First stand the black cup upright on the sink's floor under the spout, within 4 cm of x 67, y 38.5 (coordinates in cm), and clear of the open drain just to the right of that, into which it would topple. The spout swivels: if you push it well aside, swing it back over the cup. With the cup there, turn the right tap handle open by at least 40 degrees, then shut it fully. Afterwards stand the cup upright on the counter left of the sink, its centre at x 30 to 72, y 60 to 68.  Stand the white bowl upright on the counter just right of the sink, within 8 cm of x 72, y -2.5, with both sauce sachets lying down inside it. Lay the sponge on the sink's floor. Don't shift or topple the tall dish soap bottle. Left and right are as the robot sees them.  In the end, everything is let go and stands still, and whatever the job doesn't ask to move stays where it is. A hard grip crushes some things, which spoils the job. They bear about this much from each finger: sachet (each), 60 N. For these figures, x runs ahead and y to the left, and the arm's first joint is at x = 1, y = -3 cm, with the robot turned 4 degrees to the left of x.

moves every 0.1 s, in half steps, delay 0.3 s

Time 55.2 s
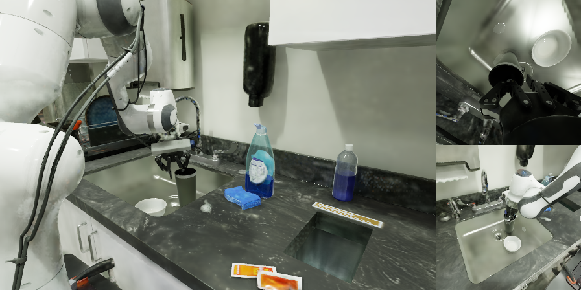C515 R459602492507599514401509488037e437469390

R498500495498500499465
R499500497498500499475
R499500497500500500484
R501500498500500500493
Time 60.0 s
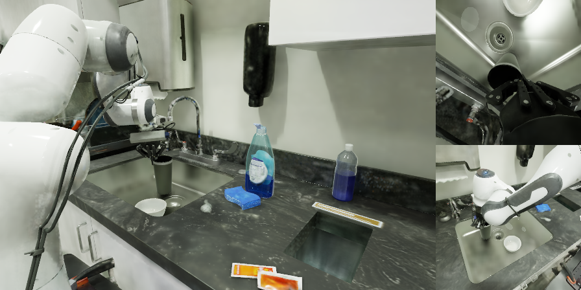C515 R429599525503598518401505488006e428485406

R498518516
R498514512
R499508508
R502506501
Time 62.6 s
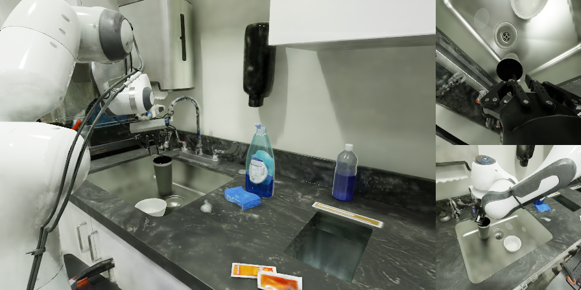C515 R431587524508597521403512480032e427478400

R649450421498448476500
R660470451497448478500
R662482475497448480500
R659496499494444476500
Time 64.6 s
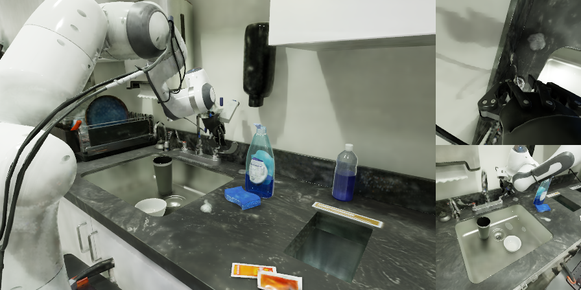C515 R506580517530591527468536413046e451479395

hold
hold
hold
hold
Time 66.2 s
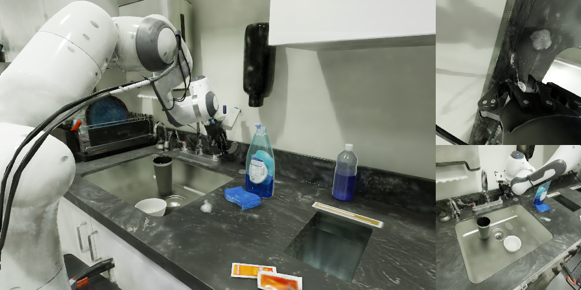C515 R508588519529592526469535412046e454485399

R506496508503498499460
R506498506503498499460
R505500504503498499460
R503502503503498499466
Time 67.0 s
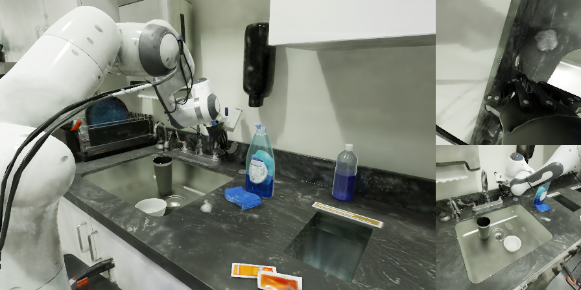C515 R510589522529591528470537412014e454488400

R497504497498500499488
R497504497
R497504497
R497504497
R497504497
R497504497
R497504497
R497504497
R497504497
R497504497
R497504497
R497504497
R497504497
R496504492501506503490
R493504489502512505490
R488504481507530509490
R483504471514546515490
R477504464520566522490
R469504461527580526490
R463504461529588532490
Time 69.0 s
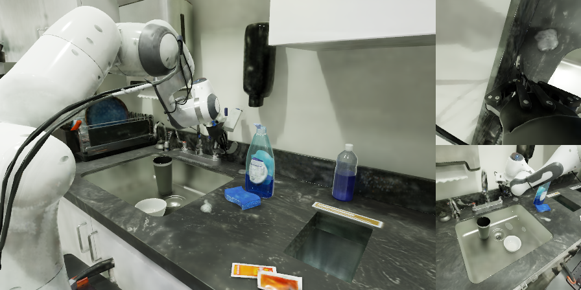C515 R510589521530591528466537414012e454487400

R458504462531592532490
R457504466529586532490
R457504472528580529490
R461504478523564525490
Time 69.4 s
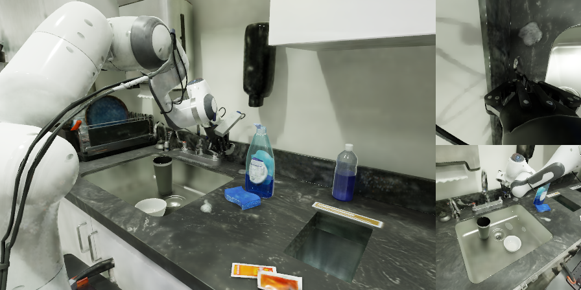C515 R508589519531591527437541434013e450485400

R466504482520550522490
R474504484515534516490
R478506486511524512490
R481506487507518509490
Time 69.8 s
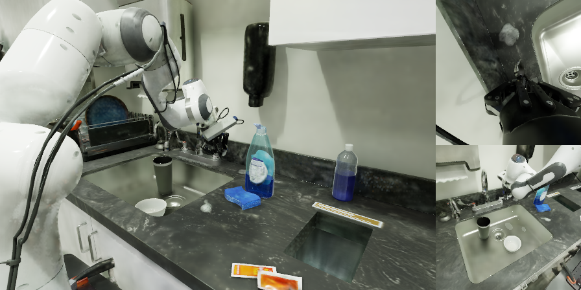C515 R505589516531591527416540462013e446482400

R481506487507514509490
R483506488506512508490
R483506488506512508490
R483506488506512508490
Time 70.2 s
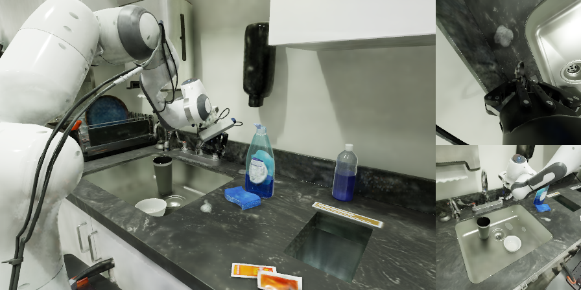C515 R504589516531591527413539470013e445481400

R483506488506512508490
R488506492504506508490
R496506494501500504490
R507506498496484501490
R520506505491466497490
R526506511484448490490
R532506518478434484490
R534506523474424478490
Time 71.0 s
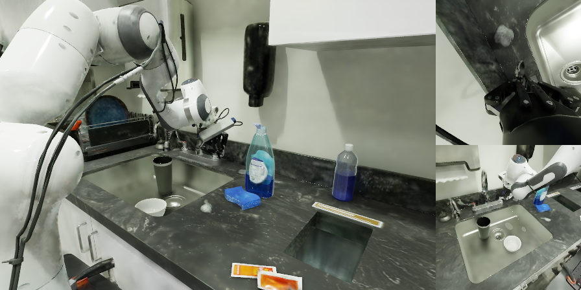C515 R504589516531591527415539466012e445482400

R532506528473418475490
R529506532471418475490
R524506534471420475490
R521506537474428478490
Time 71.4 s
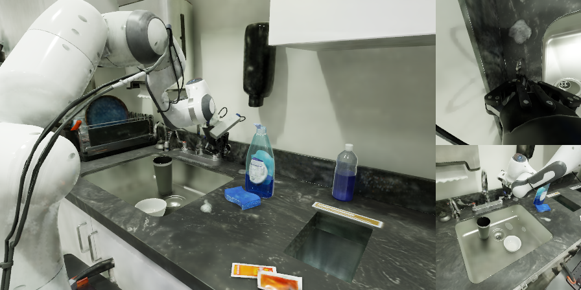C515 R507589518529591528434541437012e449483399

R518506538478434479490
R517506536482450485490
R515506531487462489490
R513506528494476494490
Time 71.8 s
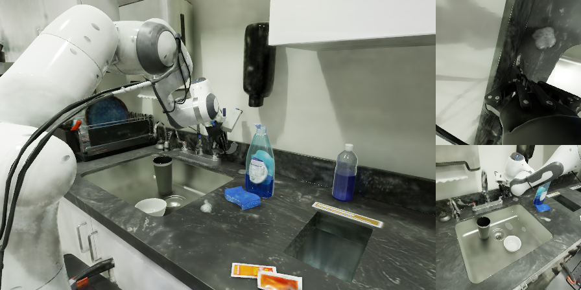C515 R509589522529591528469537412012e453487400

R513506528499484496490
R513506528502488494490
R513506528504490495490
R513506528504490495490
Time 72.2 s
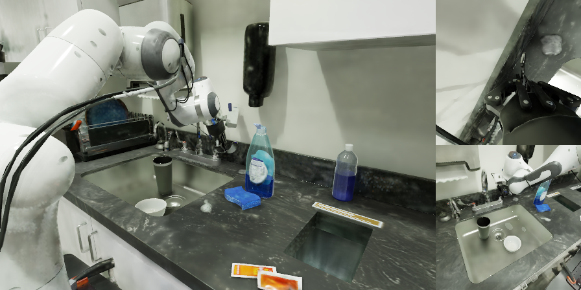C515 R510589523529592525484530406013e455489401

R513506528504490495490
R513506528504490495490
R513506528504490495490
R512504521504492495490
R509502516505494498490
R506502508505496498490
R503500503505496498490
R503500503505496498519
R503500503505496498519
R503500503505496498519
R501500496503498499512
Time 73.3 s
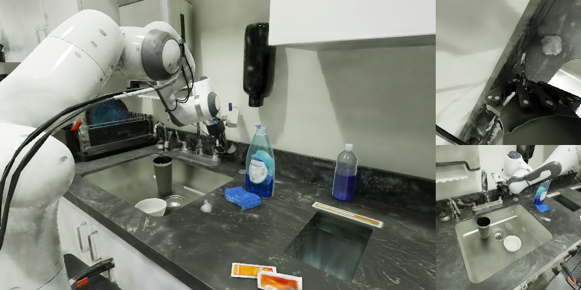C515 R510589523529593525485530406013e455490401

R493486489502502501500
R485470484501504503500
R468444472501508504500
R453420458502514505500
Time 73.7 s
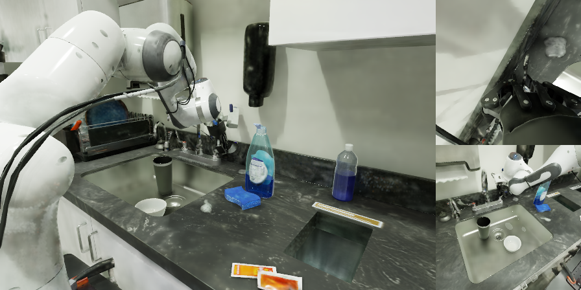C515 R511589524530591528487533406032e455490401

R421418442503520510500
R392424428502524511500
R354456422499528515500
R330482423498532516500
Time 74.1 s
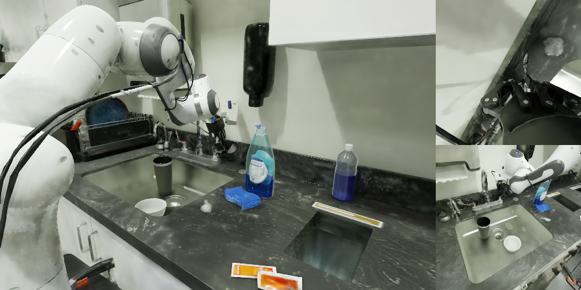C515 R509583523530591529486535407032e454486399

R312506425498534516500
R310516426498536516500
R314520432498540516500
R320520438500542517500
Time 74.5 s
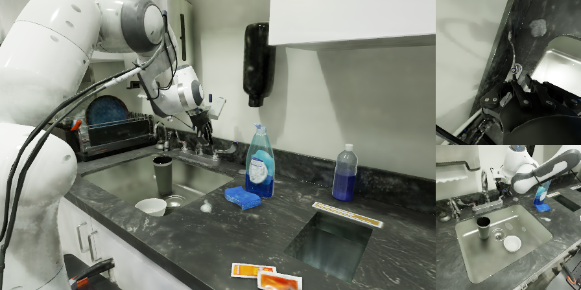C515 R490578518527592528474535410032e446475393

R342518450503552527506
R363518462506562536506
R383518488509570546500
R395518516512574551500
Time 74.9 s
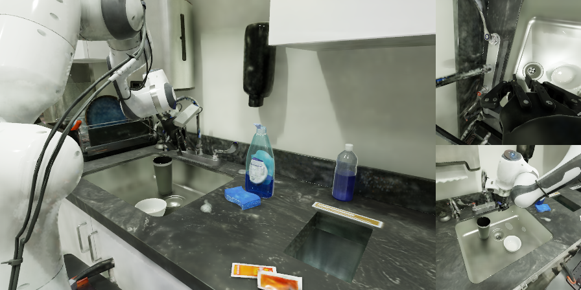C515 R460583512522595524456532416033e437470391

R402514542507574547500
R406514562502574543500
R422510566498560535500
R436506562497548527500
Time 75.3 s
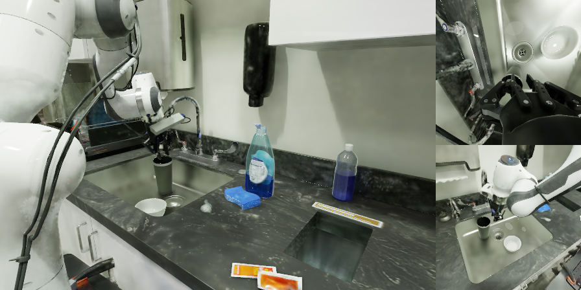C515 R442586511510597524427523435038e433469392

R459504543494530517500
R476502525493520513500
R485498514493512508500
R487496506494510506500
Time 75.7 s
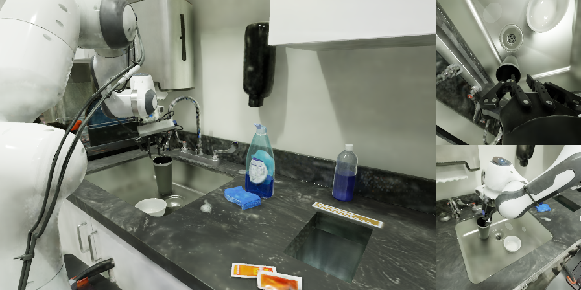C515 R432588518501597525410512457038e431473396

R487496502494508506500
R487496502494508506500
R489496502496506505500
R491498501
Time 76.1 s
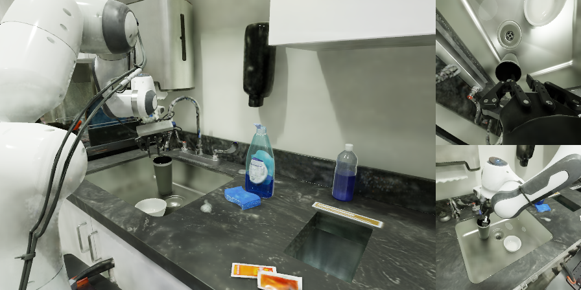C515 R431588521500597524408510461038e431475398

R496502501
hold
hold
hold
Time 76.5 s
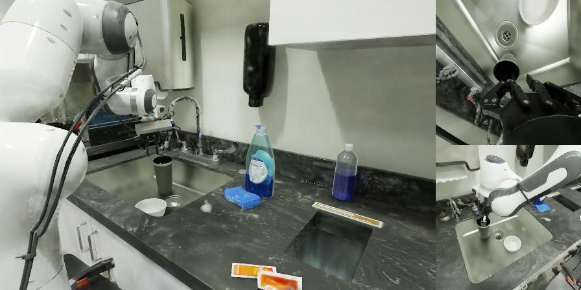C515 R429588521498597522407507463038e431476398

hold
hold
hold
hold
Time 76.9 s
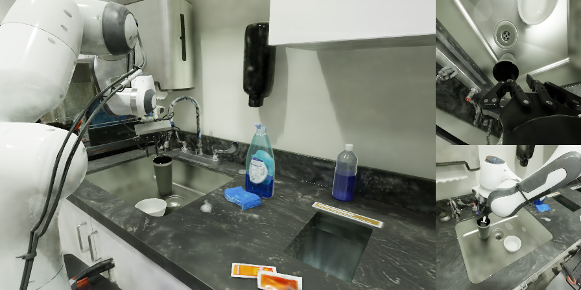C515 R429588521498598522407506464038e431476399

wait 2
R499508502
R499516504
R497540509498498499500
R497560516
R497566520498500499500
R498564523
R500552523500500500500
R501540522
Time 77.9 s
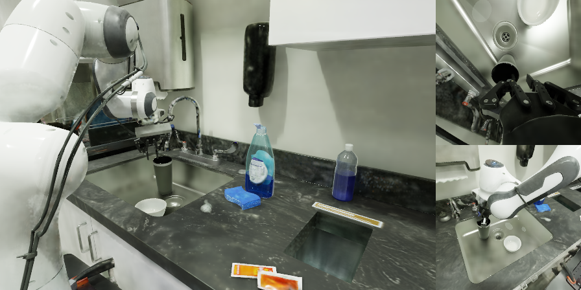C515 R429593521498598520407506464038e431478400

R502524520
R503512516
R502504513
R500502511
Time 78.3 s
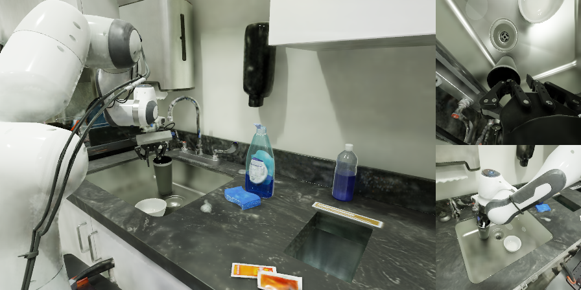C515 R428600522498598519407505464038e431483404

R501502509
R502504507
R502504505501498498462
R502504505501498498462
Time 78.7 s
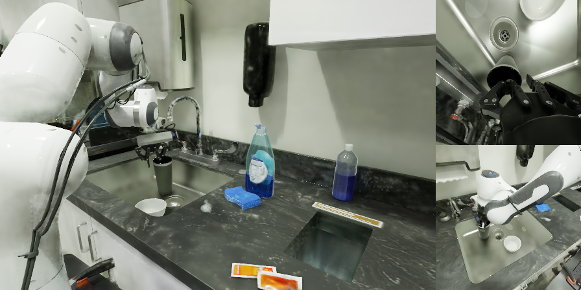C515 R428601523498598519407505464038e431484405

R503504503501498498465
R501502503501498498475
R502502501501498498484
R502500501501500498493
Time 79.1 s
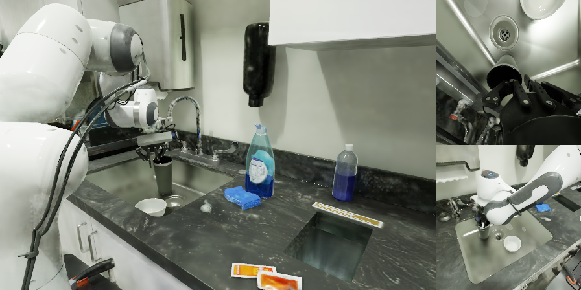C515 R428601524497598519407505464021e431485405

R503492499501500498494
R503484499501500498494
R503464499500500500494
R501444498
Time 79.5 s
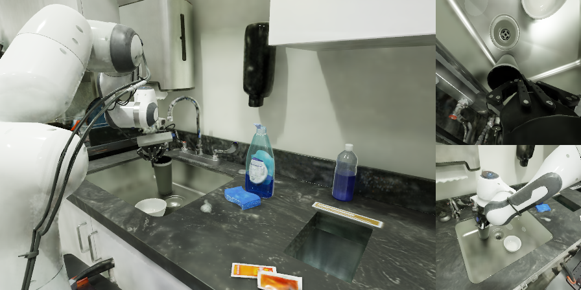C515 R428602524498598519407505463006e431485405

R501438498
R499436491
R498450487
R497462484
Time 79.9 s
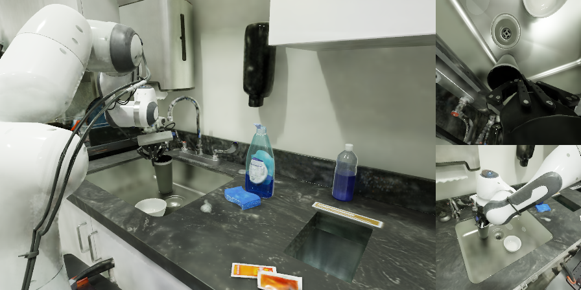C515 R429600525498598521407506463006e431485405

R495474483
R495478483
R495480483
R495480483
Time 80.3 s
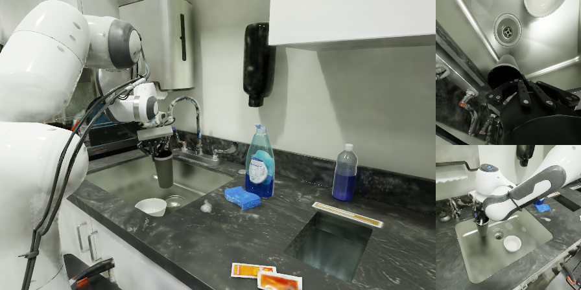C515 R429595526499598521407507463006e431483404

R495480485
R496484488
R497490490
R499498491
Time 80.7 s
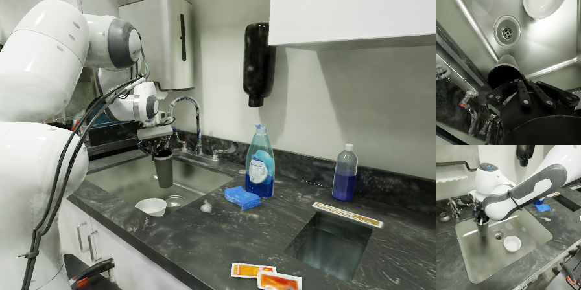C515 R429594525499598520407507463006e431483404

R499504491
R500506494
R499504497
hold
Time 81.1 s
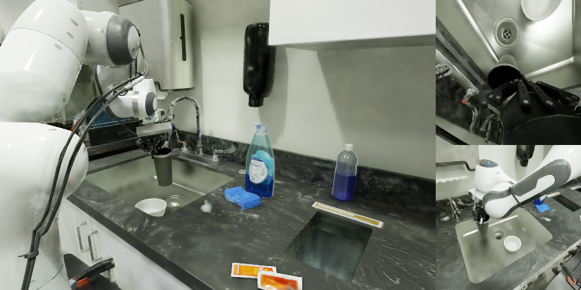C515 R429592524499598519407506463006e430481403

R499498504
R498498506
R501498504
R501500504
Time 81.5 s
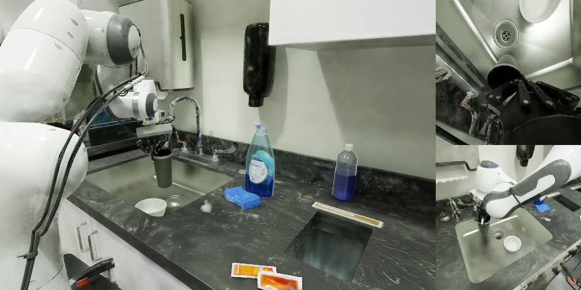C515 R429593523498598519407505463006e431481403

hold
hold
hold
hold
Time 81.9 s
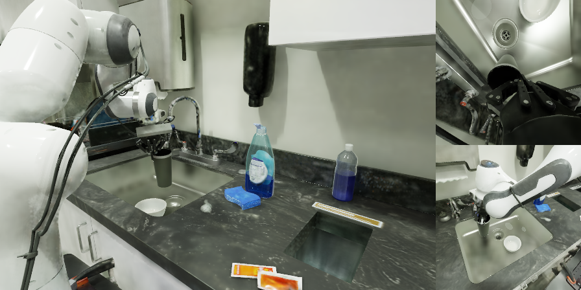C515 R429593523498598519407505463006e431481402

hold
R492492499501496498494
R484482497501494498494
R461456490499484496494
R440432483498474493494
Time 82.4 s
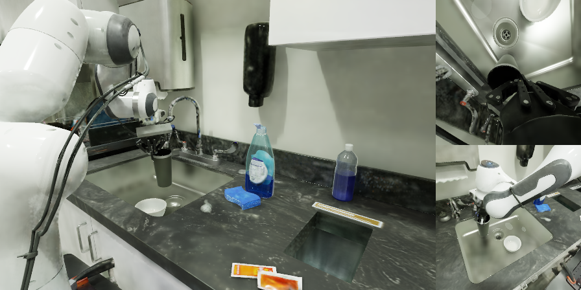C515 R428593524498598519407505463006e431481402

R414402478496468492494
R399380473493466491494
R391368478493470491494
R391366485491474490494
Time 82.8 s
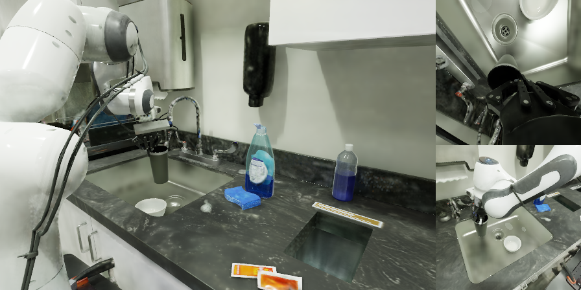C515 R423587524497598521411506456006e429478401

R386380504493476491494
R380396521493478491494
R370430543496472494494
R362460559498466495494
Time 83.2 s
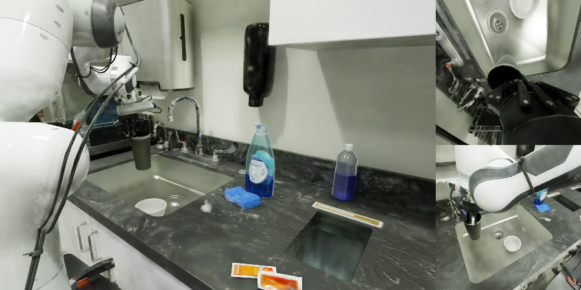C515 R404569521495598518419506442006e424472396

R371492571499468496494
R386516576499472496494
R420534569499480496494
R451542561499486496494
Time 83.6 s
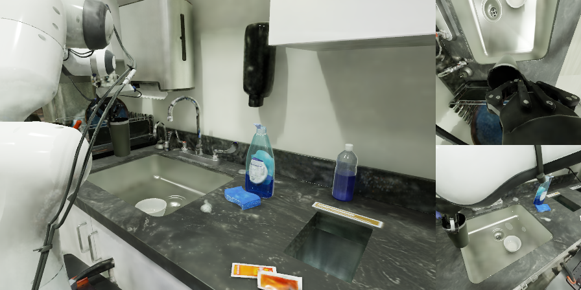C515 R383555522492598516429505430006e418474396

R483544549499494496494
R502542537
R510536527500500494494
R512530521500502494494
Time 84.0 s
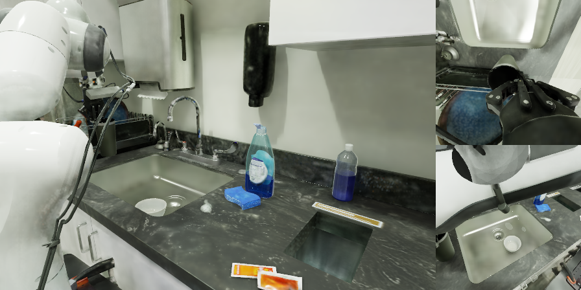C515 R368558528489598514438505422006e412483404

R510518520502502494494
R510512520503502492494
R509506522505502493494
R509506522505502493494
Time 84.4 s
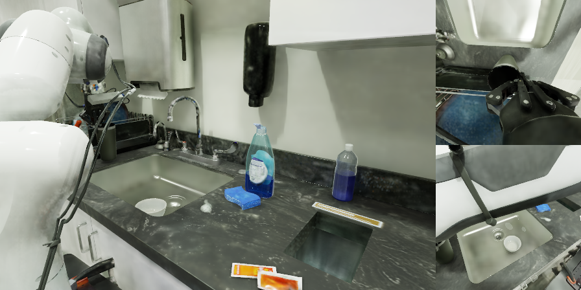C515 R367563529489599513439504421006e411488406

R508506520504502495494
R508506520502502494494
R506506519
R504504514
R500502506
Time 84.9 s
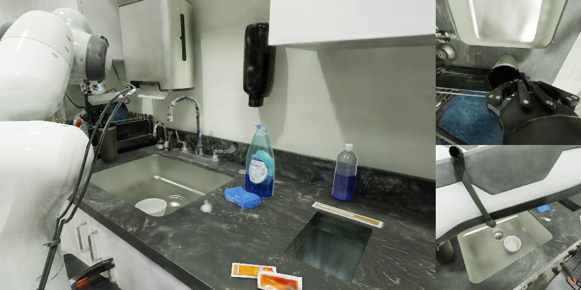C515 R368564530490599514439505421006e411488407

hold
R499498496
R502498494
R501498496
